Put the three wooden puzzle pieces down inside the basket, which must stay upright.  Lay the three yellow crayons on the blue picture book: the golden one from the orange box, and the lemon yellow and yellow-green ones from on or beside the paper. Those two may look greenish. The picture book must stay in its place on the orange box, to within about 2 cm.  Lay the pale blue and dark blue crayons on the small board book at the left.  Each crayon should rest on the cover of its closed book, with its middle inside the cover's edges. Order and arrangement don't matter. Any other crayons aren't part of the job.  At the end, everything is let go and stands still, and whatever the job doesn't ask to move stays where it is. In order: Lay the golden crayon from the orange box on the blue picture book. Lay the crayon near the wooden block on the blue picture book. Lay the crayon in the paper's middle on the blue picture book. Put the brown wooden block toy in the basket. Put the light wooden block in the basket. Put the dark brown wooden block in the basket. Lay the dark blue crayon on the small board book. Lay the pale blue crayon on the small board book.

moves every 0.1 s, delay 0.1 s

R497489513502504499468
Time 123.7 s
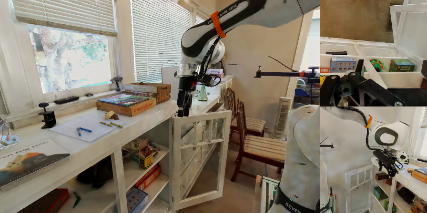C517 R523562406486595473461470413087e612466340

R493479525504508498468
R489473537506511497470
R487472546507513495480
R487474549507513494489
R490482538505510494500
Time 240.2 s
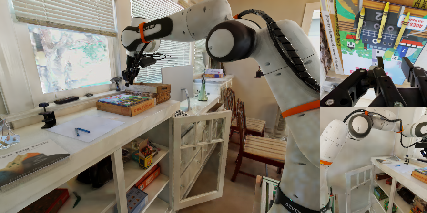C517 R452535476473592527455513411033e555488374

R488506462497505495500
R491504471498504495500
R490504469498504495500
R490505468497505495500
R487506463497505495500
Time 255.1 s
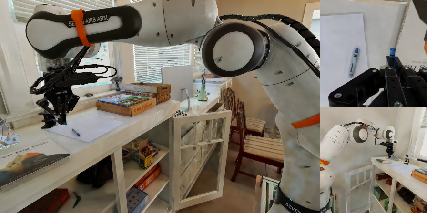C517 R411552375486599505450498414006e537496348

R492501453498502498493
R490505454
R489509456
R487516458499502499493
R486522461
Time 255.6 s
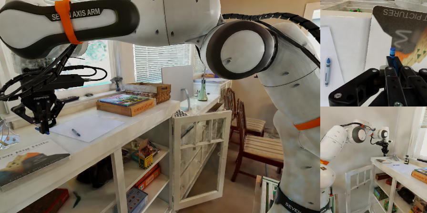C517 R408554358487599504449497414006e536497343

R485523465498502499493
R486518475
R486519483
R486518489
R487518492
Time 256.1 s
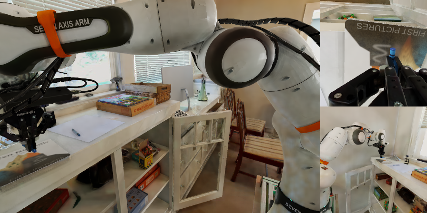C517 R405562348488599504448497415006e533500340

R488517492
R489515492
R490513493
R491511493
R492510493
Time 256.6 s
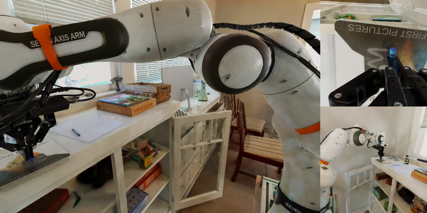C517 R404567347488599504448497415006e532502339

R492510493
R493509493
R493507494
R494505495
R495503496
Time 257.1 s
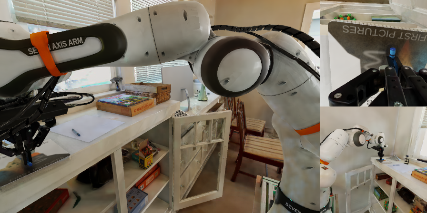C517 R403569346488599504448497415006e531503339

R495502497
R495502497498501501517
R495502497498501501517
R495502497499501501517
R496502498499501500508
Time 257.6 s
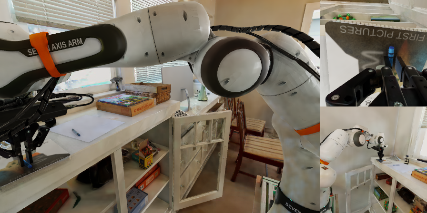C517 R402570345487599503448496415023e531504339

R497501500
R498500502
R499500502
hold
R502499500
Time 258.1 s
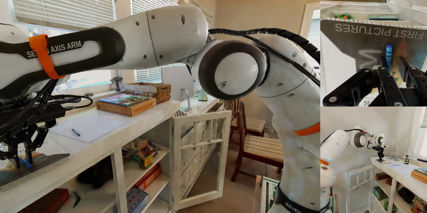C517 R401570345486599503447495415023e530505339

R503499499
R504499499
R504500500
R503500500
R502500500
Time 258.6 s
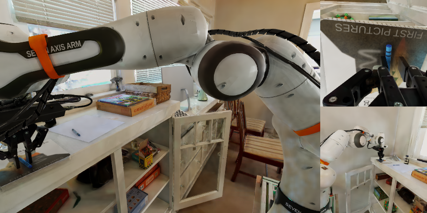C517 R401570345487599502447495415023e530505339

hold
hold
hold
R503484503500501500510
R506469506500502500510
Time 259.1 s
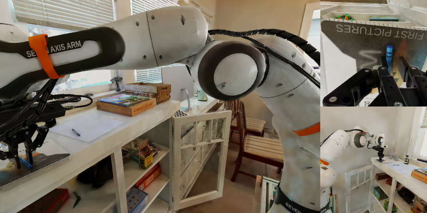C517 R401570345488599503447496415025e530505340

R511456522501504500508
R515448538501507499500
R516457549501507499500
R515468552501507499500
R513480550501506499500
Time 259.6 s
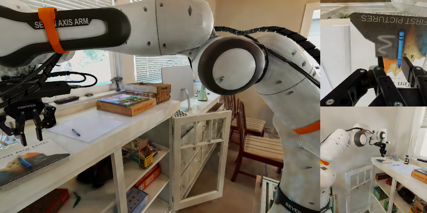C517 R406554357488599505441497419033e532503343

R509491533500504499500
R508496532500503499500
R509498534500502499500
R510498542501503500500
R508497533
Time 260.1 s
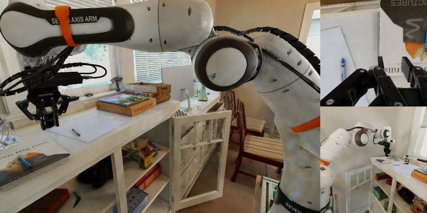C517 R409552371490599507435499424033e532502347

R508500535500501500500
R509502537500501500500
R509503540500501500500
R508504533
R506507529500500500500
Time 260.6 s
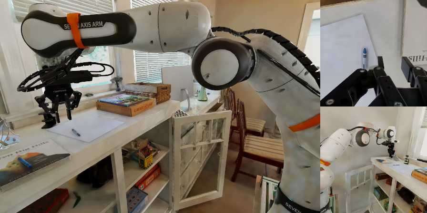C517 R412552386491599509431500428033e533502352

R505509524
R503511521499499500500
R502511519
R501509516
R500508514499498501500
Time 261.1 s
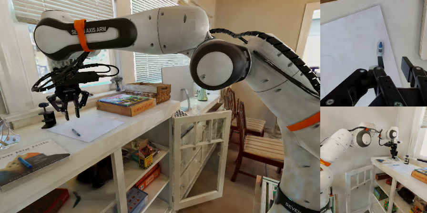C517 R414554394493599510429502429033e533503354

R499506511
R498506510
R498506510499498501500
R498506511
R497505509
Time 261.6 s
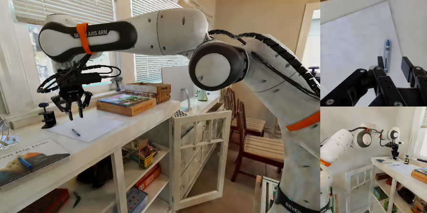C517 R415555397494599510428502430033e533503356

R496504507499497502500
R495502504499497502500
R495501502499497502500
R495501502499497502500
R495501502499497502500
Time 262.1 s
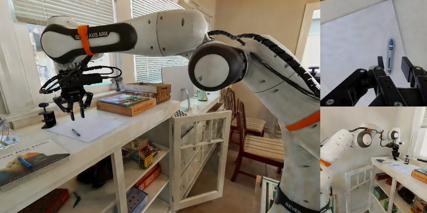C517 R415556398494599510429503430033e533504356

R495501502499498502500
R495501501
R495501500
R496501499
R498500499
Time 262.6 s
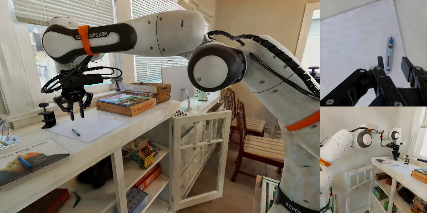C517 R414556399492599509430501429033e533504357

hold
hold
hold
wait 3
R497514500500500500488
R494525500500500500488
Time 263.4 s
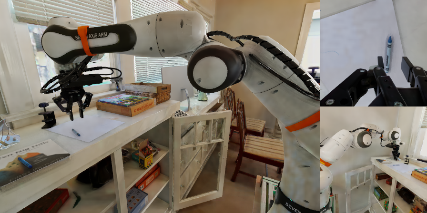C517 R414556399492599509430501429031e532505356

R492531500500500500491
R494534500
R497530500
R500524500
R502518499
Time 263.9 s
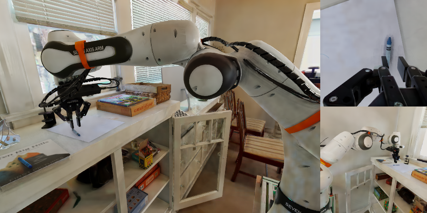C517 R410567399491599510430501428022e530508357

R504513498
R504511498
R504511498
R504512498
R504512498
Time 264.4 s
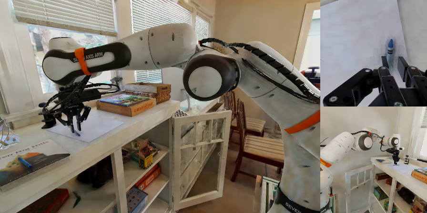C517 R410571400491599510430501428022e530509357

R504510497
R504507497
R504505497
R504503497
R504503497
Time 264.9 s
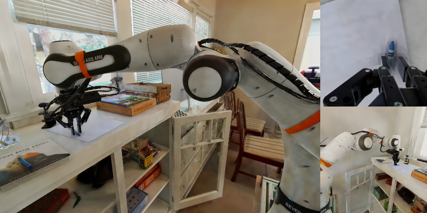C517 R410573400491599510430501428022e530509357

R504503497
R504502497
R504501497
R504498498
R504498498
R504498498
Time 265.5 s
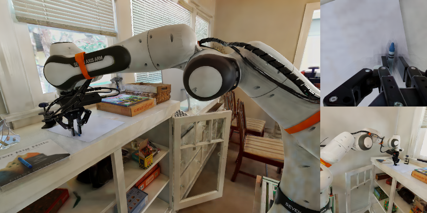C517 R410574400492599509430501428022e530508356

R502498498
hold
hold
hold
hold
